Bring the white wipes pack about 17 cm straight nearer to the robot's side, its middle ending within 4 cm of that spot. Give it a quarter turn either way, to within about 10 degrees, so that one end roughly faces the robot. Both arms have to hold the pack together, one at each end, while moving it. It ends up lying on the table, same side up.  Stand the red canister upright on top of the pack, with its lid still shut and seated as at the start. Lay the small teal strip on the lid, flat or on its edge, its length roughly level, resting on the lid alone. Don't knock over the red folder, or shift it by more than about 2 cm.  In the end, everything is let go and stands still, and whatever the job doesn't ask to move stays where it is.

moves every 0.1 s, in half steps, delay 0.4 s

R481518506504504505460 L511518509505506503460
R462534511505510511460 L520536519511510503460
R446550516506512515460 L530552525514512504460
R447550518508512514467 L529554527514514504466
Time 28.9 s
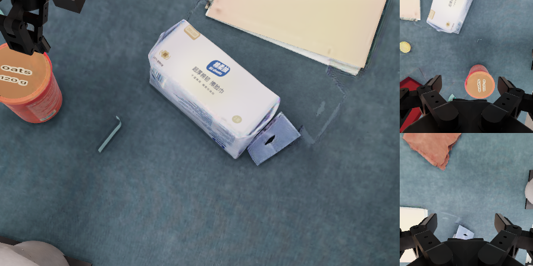C574 R572657293500600499469499405085e537570180 L451654329499600502468502405085e416571214

R450546521508512512476 L527546528514514506475
R449546517508514512485 L528548525514512504484
R447546520506514515494 L528550525514512504492
R447548520508512514500 L529552527514514504500
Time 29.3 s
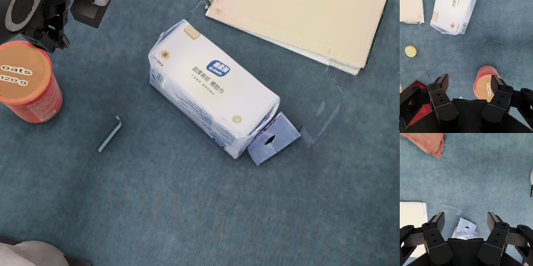C574 R565662294493600502464499407064e538570181 L454660332498600509463507408065e417570216

R469532513505508509500 L518532518509508504500
R466532512505508509500 L518530518509508504500
R456536515506512513500 L521534523514512504500
R443552519508514514500 L531554528516514506500
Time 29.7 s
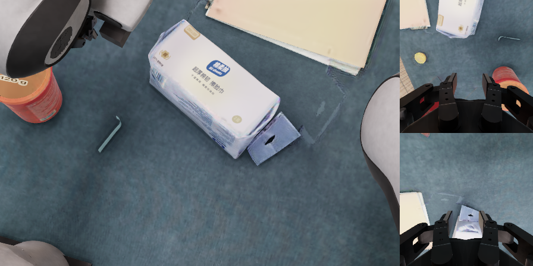C574 R553673298482598509454500411040e541569183 L461671338495598521451516414040e420567223

R466536512507508508500 L518540518509506504500
R469528513507508508500 L516530520509506504500
R459532516506510513500 L519532523512512505500
R446550516506512515500 L528552525514514504500
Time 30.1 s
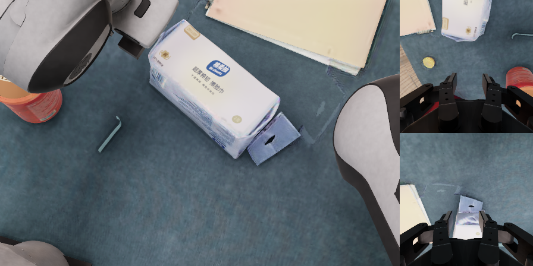C574 R545681301475596515447500415040e544567187 L466678342495595529444522420040e424565229

R466538512505508509500 L520542517509508502500
R477522513506506507500 L514522519509506502500
R476516511504506507500 L513516517507506504500
R474526510504506507500 L517526514507506502500
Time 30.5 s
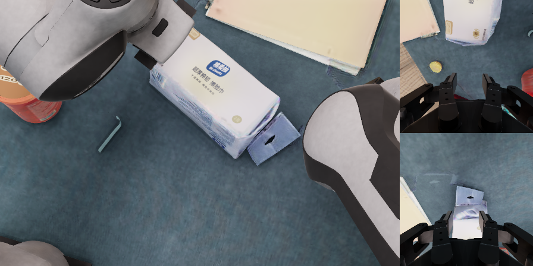C574 R536688303469593521441499419040e548565193 L470686346495593537437526426040e431563238

R480522510504506505500e493494542 L512524513504504501500
R486514510504504505500e490496530 L509514510504504501500
R487510506 L509510508504502501500
R489510505501502502500 L508510506504502501500
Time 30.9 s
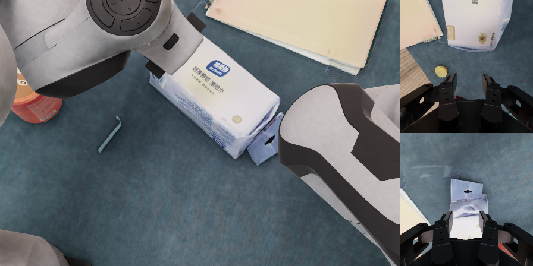C574 R530693305465590525437498422040e550563202 L473691349495590543433529432040e437563247

R489510505503504503500 L506512507
R490510507 L508512506502502501500
R491512505501502504500 L509510508502504501500
R493506506 L506506507
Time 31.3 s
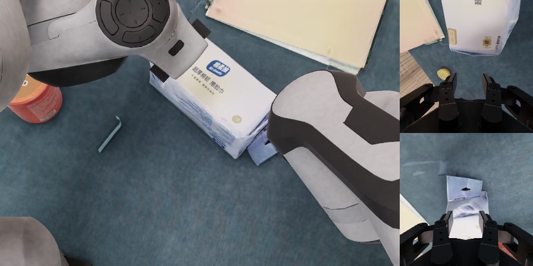C574 R527696306463589527435497424040e550563209 L475694351496589546431531434040e439563253

R497502503 L501504504
hold
hold
hold
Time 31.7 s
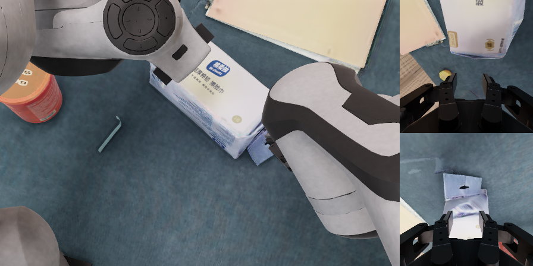C574 R525698307462588529434496425040e549562212 L476696352496588548429531436040e439564257

R497526503 L499526498
R493550504 L499550496
R492568509 L503564497
R489560514 L506556500
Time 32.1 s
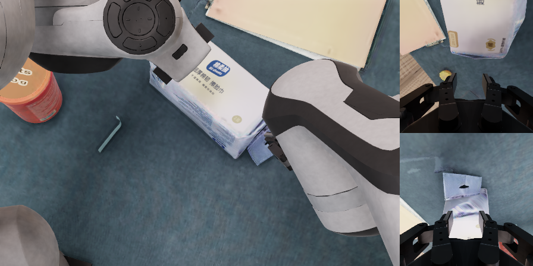C574 R525698307462588529434496425040e549563214 L476696352496588548429531436040e438564259

R483532520 L514532492
R479514521 L522514481
R475500522 L523500481
R477500519 L523500479
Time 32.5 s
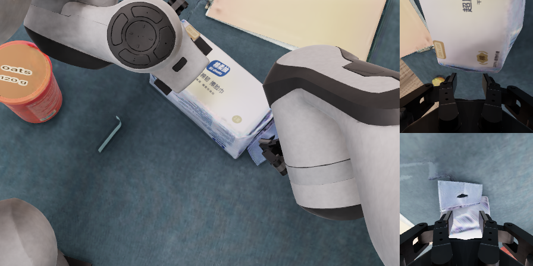C574 R524708308462588529434496425040e545563226 L476706351496588547429531436040e434565270

R480500516 L520500482
R481498514 L520500484
R482490511 L520494484
R482482511 L518486484
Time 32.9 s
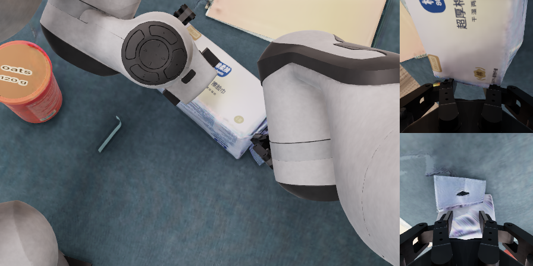C574 R521711311462588529434497425040e542565233 L478709349495587548429531436040e433567275

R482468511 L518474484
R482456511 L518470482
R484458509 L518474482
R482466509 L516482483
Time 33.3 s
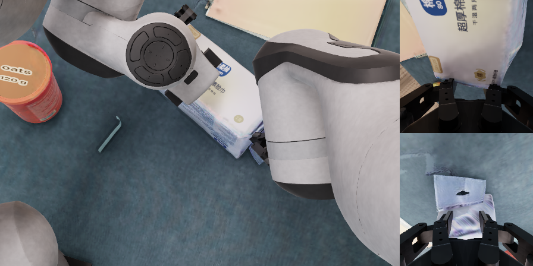C574 R521711311463588529434497425040e541565233 L479708349494587548430531436040e434566273

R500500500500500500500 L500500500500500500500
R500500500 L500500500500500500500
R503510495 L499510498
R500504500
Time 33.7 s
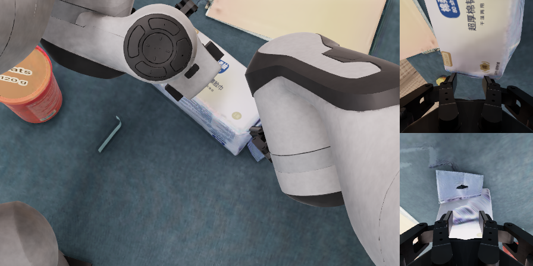C574 R520706312463588529433497425040e544564227 L479703349494587549430531436040e437564265

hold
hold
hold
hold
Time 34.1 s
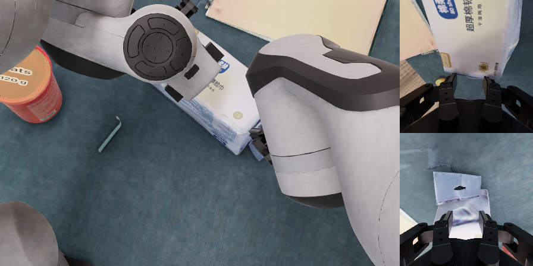C574 R520706311463588529433497425040e544564227 L479703349494587548430531436040e437565265

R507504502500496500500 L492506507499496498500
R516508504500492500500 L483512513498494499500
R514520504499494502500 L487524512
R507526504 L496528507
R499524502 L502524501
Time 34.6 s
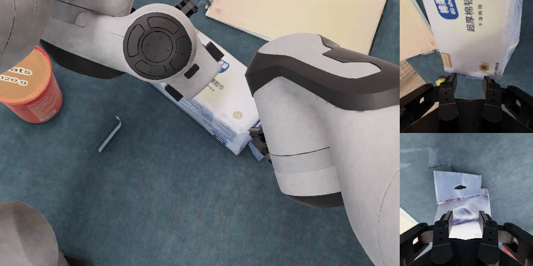C574 R520706312463588529434497425040e544564228 L479703349495587548430531436040e437565266

R493512506 L506512498
R490504507 L511504495
R488504508 L512504492
R486504510 L514504490
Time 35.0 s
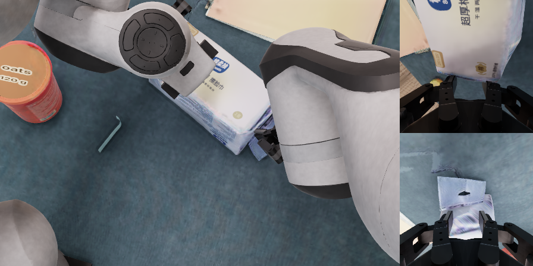C574 R522710312461588528436496423040e543564232 L477707350494588547431530434040e434566272

R484502511 L517502487
R484500511 L519502486
R484500511 L519502486
R484500511 L517504487
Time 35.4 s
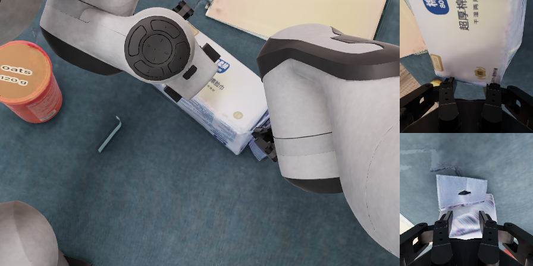C574 R521711313461588528436496423040e542565234 L478708350493588548431530434040e434566273

R484498509 L515504487
R484498509 L515504487
R484498509 L515504487
R484498509 L515504487
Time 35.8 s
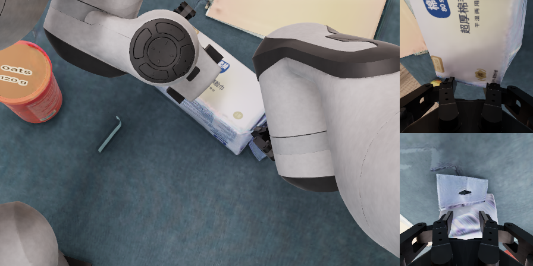C574 R521711314462588528436497423040e541565235 L478708350492587548432530434040e434566273

R484498509 L515504487
R484498509 L515504487
R484490509 L515496487
R486482508 L515488487
R486470508 L516476489
R486458508 L518470489
R485460506 L515474487
R485468506 L514480485
R485482506 L514494485
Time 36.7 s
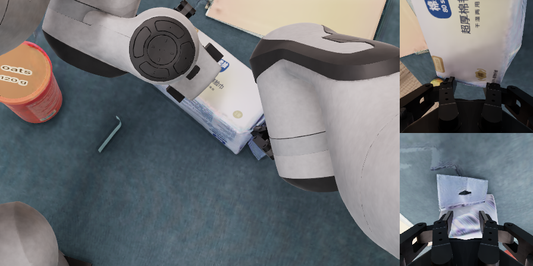C574 R521710314462589527436496423040e542565233 L478706350492587548432530434040e435565270

R486488508 L516500489
R486490508 L518506489
R486490508 L518504489
R486490510 L518504489
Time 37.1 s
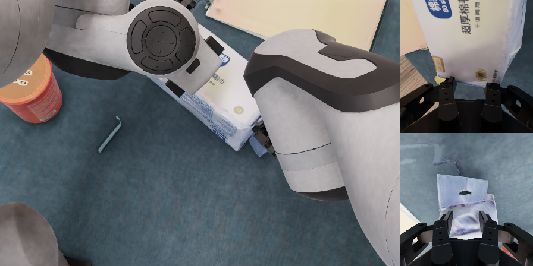C574 R521705314462588528436497423040e544564228 L478701349492587548432530434040e439564261

R486490510 L516504489
R486490510 L516504489
R486490510 L516504489
R490490507501488504500 L509504474498492494500
R491490505501480504500 L502504458498482494500
R494490500501470504500 L495502435499472496500
R493488498501464504500 L493498425501468498500
R491490496499462504500 L493500419499466498500
R489488497500462506500 L496500422499466496500
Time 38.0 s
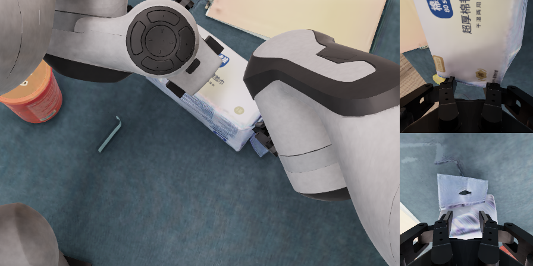C574 R521705313462589526440497420040e544563227 L477701347491588547435531430040e440564258

R486490502499476504500 L506500448499480496500
R482492501499476504500 L508500450499480496500
R479492500499468504500 L503502441499472496500
R480494497497474505500 L510500447499478498500
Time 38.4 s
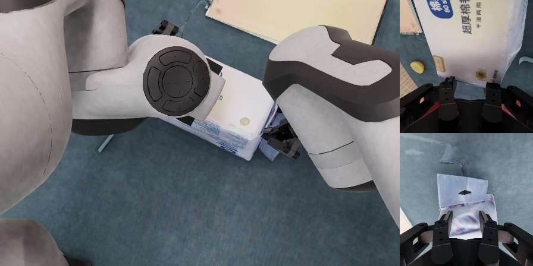C574 R523705312457589516462497408040e546563227 L472701334479587544455531416040e443564242

R483492499497474505500 L514494450503480497500
R477492499499468504500 L510498441501470496500
R476494495497476505500 L510498449501478496500
R477494494497476505500 L517494451503480495500
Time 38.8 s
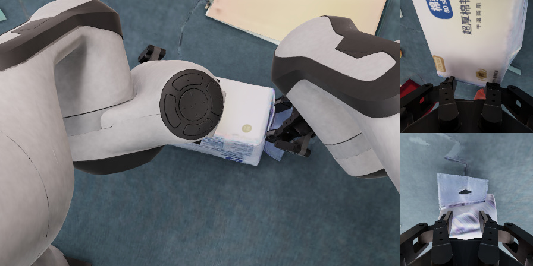C574 R523705311454589507480497402040e547564229 L468702322470588538472530409040e440565232

R475492493499468502500 L515498444500472494500e469502488
R473494493497474503500 L514498450499480498500e474500495
R473496493497476503500 L518492453503480497500
R469496488497468503500 L517496445503470495500
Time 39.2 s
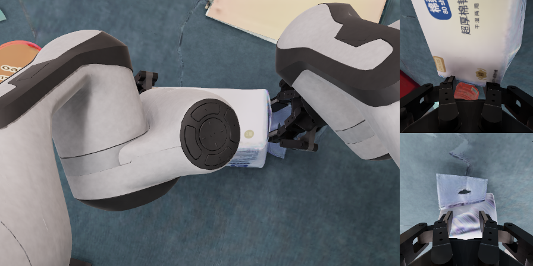C574 R522705311453588498498497400040e546564232 L467701312464587533489531406040e435567225

R472496489495474504500 L518496453501478496500
R470496490497474503500 L520494455501480498500
R467496487499468504500 L520496448501470496500
R468496484495476504500 L518496455501478498500
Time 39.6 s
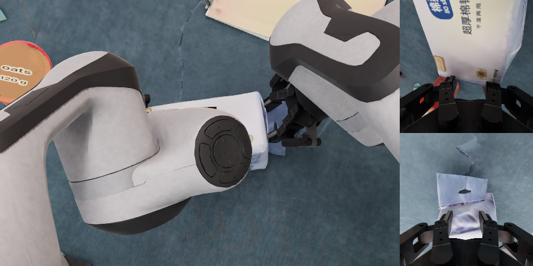C574 R521704310455589489518498402040e546565234 L466702301458587525508531405040e430567222

R470498484495476504500 L525494457503478495500
R466496483497466503500 L525496449503470495500
R465496481494474502500 L521494458501480498500
R467498479494476502500 L524494460503480497500
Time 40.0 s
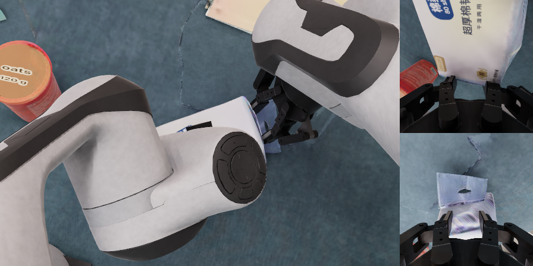C574 R517704310458589480538497407040e544566237 L465702289453587516526531409040e427568220

R469496478497470503500 L527496459502470493500
R467496479494476502500 L523496464501478498500
R469506480494482502500 L520504475501484498500
R475510478495480504500 L523510479503484495500
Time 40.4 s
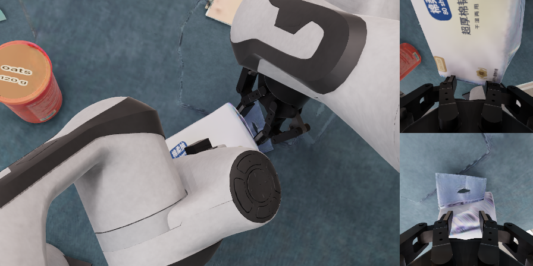C574 R514704309463589473554497416040e542567239 L467702279451587508542532415040e425568219

R472512475494480502500 L522512475501484498500
R477506480496486501500 L519506486503490497500
R484508482497492503500 L518508499503494497500
R487512483497496503500 L516512506
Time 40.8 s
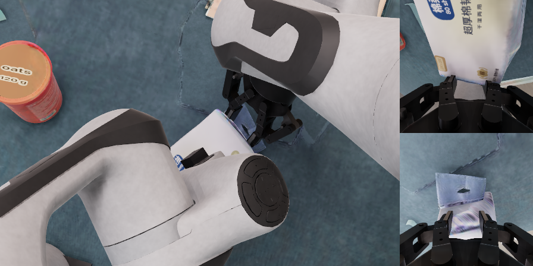C574 R510705307468589467567497426040e541567241 L469702270451587499557531424040e424568219

R487516483494496502500 L514516504501498498500
R485514484496496501500 L512514507
R485510486 L513512509503498497500e518498505
R487512483497496503500 L514516506e519498507
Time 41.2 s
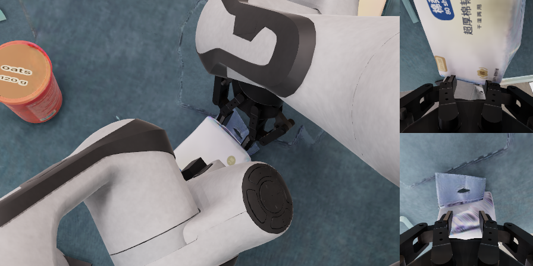C574 R508707306471589464573497432040e539568243 L470704266451587496562532428040e426568221

R488512481495496504500 L514516504
R488508481494498502500 L514512504502498493500
R488504481 L515506508502500493500
R490504480 L515504508
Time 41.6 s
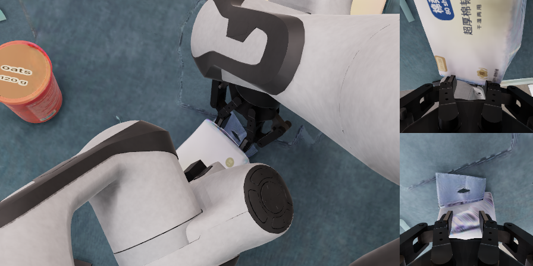C574 R507710306471589464574497433040e538569245 L470707265450587495563532429040e429567223

R490504480 L513504509
R490504480 L513504509
R490504480 L513504509
R490504480 L513504509
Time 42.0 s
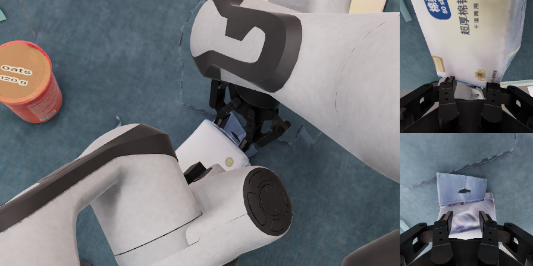C574 R507710306471589464575497433040e538570246 L470708265451587495564532430040e430567223

R490504480 L513504509
R500502494 L500500494503500495540
R512500507 L487498479503500495540
R523484520 L484474473501500496540
R532468532 L481450477500500500534
R547446526 L491426511495502504526
R559438516 L491424534491504505518
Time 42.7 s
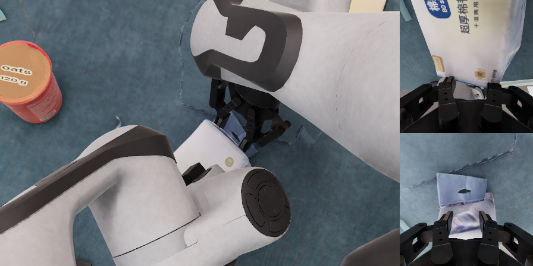C574 R507710306471588463575497434040e538570246 L469708264452587495564532430046e428568222

R568454503 L493456560488502508510e538490508
R566470497 L492486571486504508500
R562484492 L492506573486506508500
R542488494 L500504550491504505500
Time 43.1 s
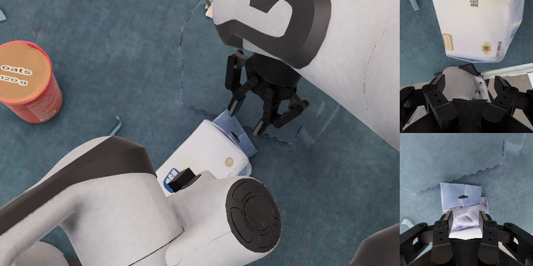C574 R514703312471588462575496434040e540569246 L467697262452588495563531429079e416572212

R542484494 L498500549492504507500
R550484494 L494502556490506507500
R569480492 L491504576486504508500
R548482494 L497504555489502505500
